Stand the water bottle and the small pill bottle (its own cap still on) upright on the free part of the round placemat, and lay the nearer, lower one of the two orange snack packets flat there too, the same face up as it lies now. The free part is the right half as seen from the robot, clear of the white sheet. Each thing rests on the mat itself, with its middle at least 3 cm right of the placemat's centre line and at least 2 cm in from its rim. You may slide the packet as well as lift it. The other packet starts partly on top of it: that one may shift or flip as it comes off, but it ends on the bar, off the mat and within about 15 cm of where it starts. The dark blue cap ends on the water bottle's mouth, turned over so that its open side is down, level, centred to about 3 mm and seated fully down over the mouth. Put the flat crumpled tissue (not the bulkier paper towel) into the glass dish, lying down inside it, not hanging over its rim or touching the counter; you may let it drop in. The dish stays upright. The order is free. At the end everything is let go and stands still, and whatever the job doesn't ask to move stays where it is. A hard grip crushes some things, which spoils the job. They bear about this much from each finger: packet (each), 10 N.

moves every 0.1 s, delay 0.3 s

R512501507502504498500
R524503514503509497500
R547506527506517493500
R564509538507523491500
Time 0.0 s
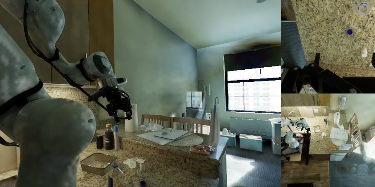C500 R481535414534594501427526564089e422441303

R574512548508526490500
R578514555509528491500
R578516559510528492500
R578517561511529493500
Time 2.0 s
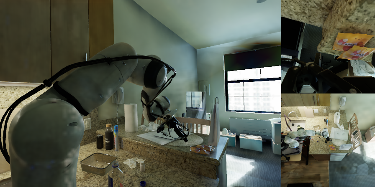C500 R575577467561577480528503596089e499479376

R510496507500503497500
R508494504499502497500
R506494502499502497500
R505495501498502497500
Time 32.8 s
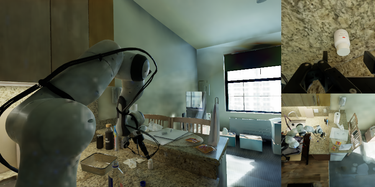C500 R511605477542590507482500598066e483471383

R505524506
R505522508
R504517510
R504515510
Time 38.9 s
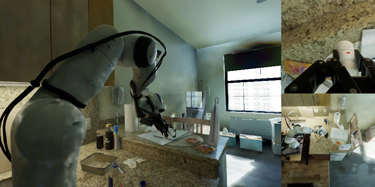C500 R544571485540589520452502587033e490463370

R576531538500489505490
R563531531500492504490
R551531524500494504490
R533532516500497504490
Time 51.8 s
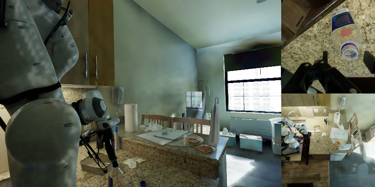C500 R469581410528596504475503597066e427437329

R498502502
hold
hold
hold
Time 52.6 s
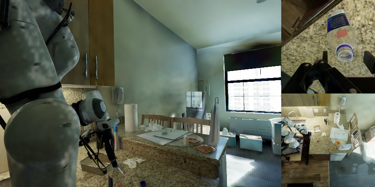C500 R468581411527596507474500597066e428437330

R501500500500500500484
R501500500500500500460
R501500500500500500468
R501500500500499500472
R501500500500499500478
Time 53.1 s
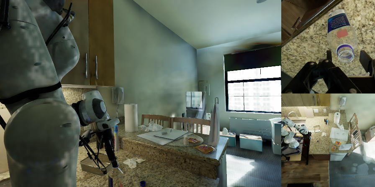C500 R468581411527596507474500597052e428437330

R501500500500499500487
hold
hold
hold
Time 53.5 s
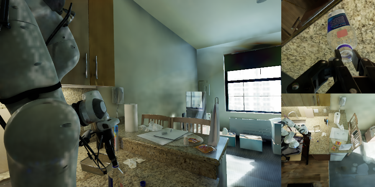C500 R469581411527596507474500597025e428437330

hold
hold
hold
hold
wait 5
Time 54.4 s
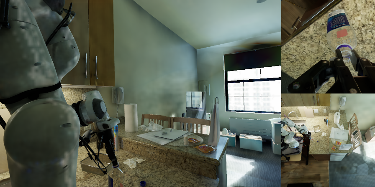C500 R469581411527596507474500596023e428437330

R502486502
R504472504
R517459517500495500500
R528449530499491499500
R537444540499488499500
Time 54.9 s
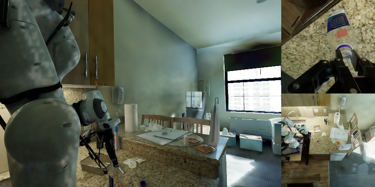C500 R470580412526596508473500596023e428437329

R541444544499486500500
R542447546498485500500
R543449546497485501500
R543453548497485501500
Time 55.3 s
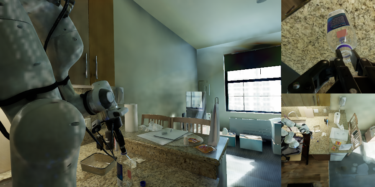C500 R480567420526596512464498593023e429436325

R544455550497485502500
R545459553497485502500
R547463556496485503500
R549470559496485503500
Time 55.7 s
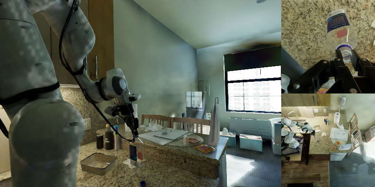C500 R494551433526595516450499586023e435435327

R550475562497485503500
R552483565497486503500
R553489566497487504500
R553496568498487504500
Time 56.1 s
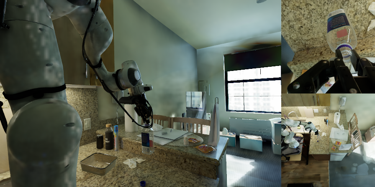C500 R511540447524595519437500578023e447435335

R554500570498488504500
R554504570498488503500
R554506571498489503500
R553507572499489503500
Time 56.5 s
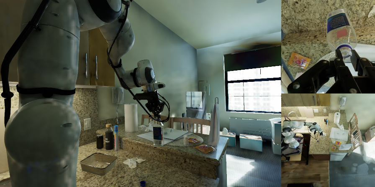C500 R528537463521595521427501569023e465439346

R553506573499489503500
R551505573499489502500
R550504573499490502500
R540506564500492502500
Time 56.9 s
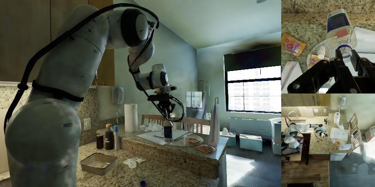C500 R547541479518596522420501560023e483451359

R533504557501494501500
R523499545503497500500
R512498531503498500500
R500499520
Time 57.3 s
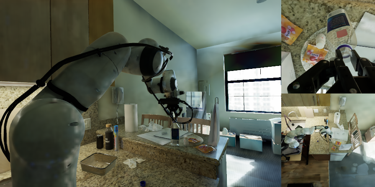C500 R561549493513597521414501551023e495470372

R494499514
R490502511
R489504510
R488504509
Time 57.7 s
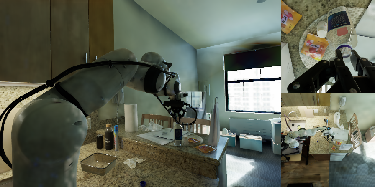C500 R568551500514596524413500550023e498482379

R488504508
R488504508
R489504508
R489504508
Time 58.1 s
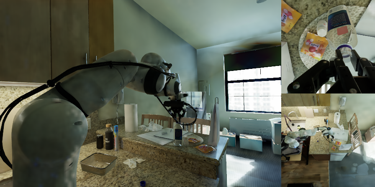C500 R568551500514596525413500550023e498483379

R489504508
R489504508
R489504508
R488499509499500500500
R487495510500500500500
R485496511502500499500
R483498512503500499500
R483500511503500499500
R483503507
R483502504
R484502502
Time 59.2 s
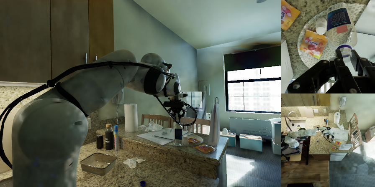C500 R568551502515595527413500549023e498483379

R484502501
R485502501
R485502501499502501535
R485502501499502501535
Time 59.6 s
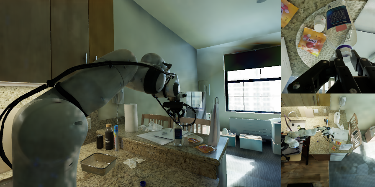C500 R568551503516595529412500548023e498482379

R485501501499502501533
R489493503500502500524
R493487503500501500515
R496486502500501499507
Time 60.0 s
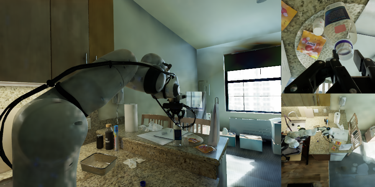C500 R566554503515595527412500548038e498482379

R498490500
R499496498
R500501497
R500504498
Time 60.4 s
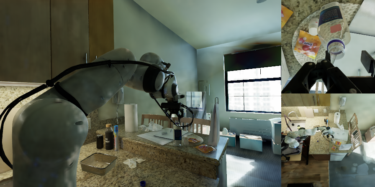C500 R564552504515595528413499549058e497481379

R500504498
R500502500
hold
hold
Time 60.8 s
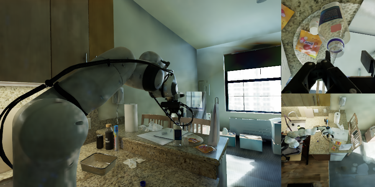C500 R564552503516595527413500550058e497480379

R501500502
R501499502
R501499502
R501499502
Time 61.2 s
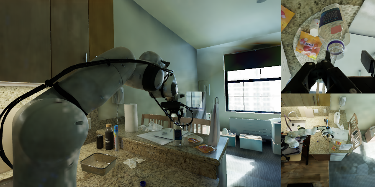C500 R564552503516595527413500550058e497480379

R501500502
R501500502
R501501502
R501501501
R501502501
R501502501
R501502501
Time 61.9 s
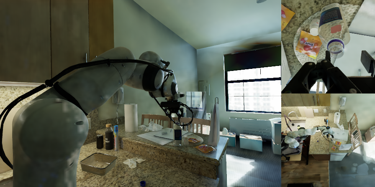C500 R564551503516595527413500550058e497480379

hold
hold
hold
hold
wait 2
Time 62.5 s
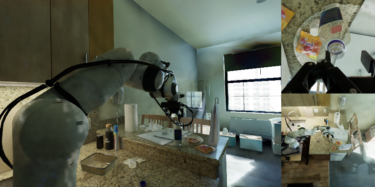C500 R564552503516595527413500550058e497481379

hold
R502499497
R503499494
R504499491
R505499490
R505499489
R504499487
R503499486
R500498488
R498497490
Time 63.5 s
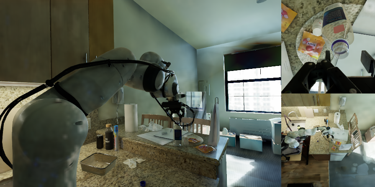C500 R566552502516595527414500551058e497481379

R496496492
R496496493
R496496493
R495499493
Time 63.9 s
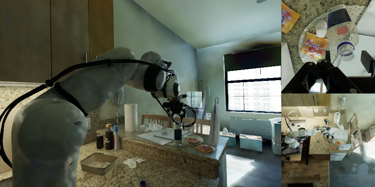C500 R567553501516595526414500551058e498480378

R492504493
R491509495
R492510498
R495508500
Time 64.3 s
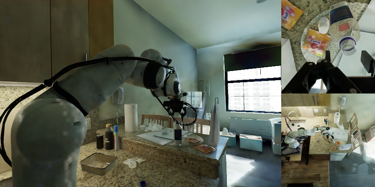C500 R569549500517595528414501550058e498478377

R498504501
hold
R502499502
R502498502
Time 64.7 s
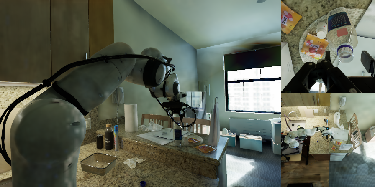C500 R566552498516595527413501550058e498476376

R501499502
R501499502
R501499502
R501499502
R501499502
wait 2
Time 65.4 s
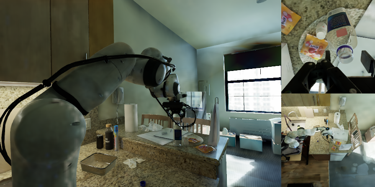C500 R566552498516595527413500550058e498476376

hold
R500502501
R500502501
R500502501
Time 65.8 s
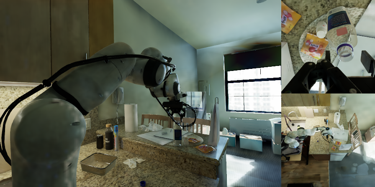C500 R566551499516595527413500550058e498477376

R500502501
R500503501500500501487
R500504502500500501487
R500503501500500500467
R500502501500500500476
R500500500500500500478
R500499500500500500486
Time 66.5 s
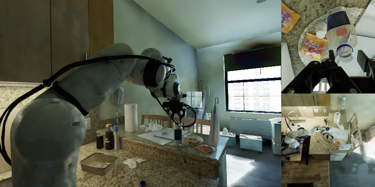C500 R566552499515595527413500550045e498477376

R501499500500500500495
hold
hold
hold
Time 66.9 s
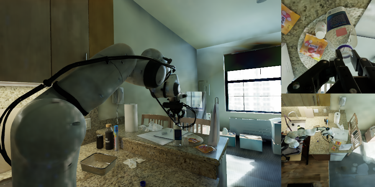C500 R566552499515595527413500550023e498477376

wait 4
R499493501
R500485502
R500485507
R500487511
R500493511
R501502510
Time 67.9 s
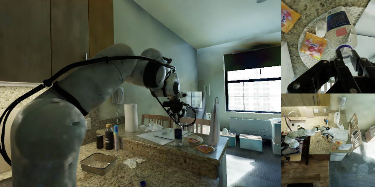C500 R567550500515595527413500550023e498478377

R502508508
R503510505
R504509503
R504507502
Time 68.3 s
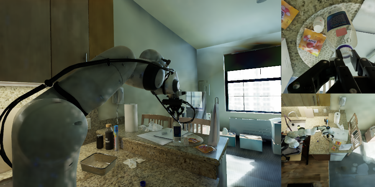C500 R566547502515595527413499549023e497480378

R503506502
R503506501
R503504501
R503502501
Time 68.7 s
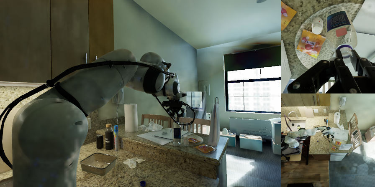C500 R566551503514595527413498549023e498482379

R503500502
R504499502
R504499502
R504499501
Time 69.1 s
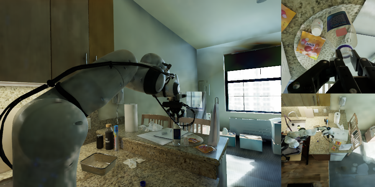C500 R566552503513595527413498549023e498483380

R503500501
R503500501
R503500501
R502500501
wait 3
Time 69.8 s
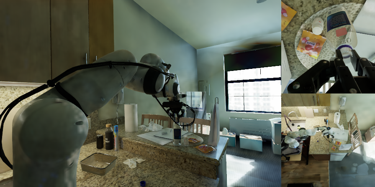C500 R566552503514595527413499549023e498483380

hold
hold
R500500499500500500535
R500500499500500500535
R500500499500500500533
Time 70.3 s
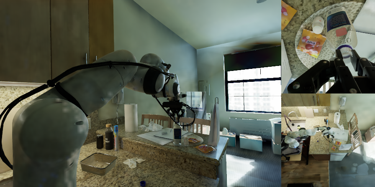C500 R567552503515595527413499549023e498483380

R500500499500500500524
R499501499500500500516
R499501499500500500507
hold
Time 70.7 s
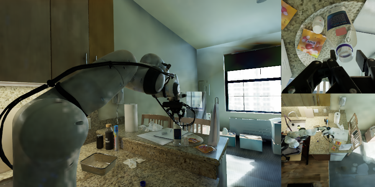C500 R567552503515595528413499549046e498483380

hold
hold
R500499498
R500498498
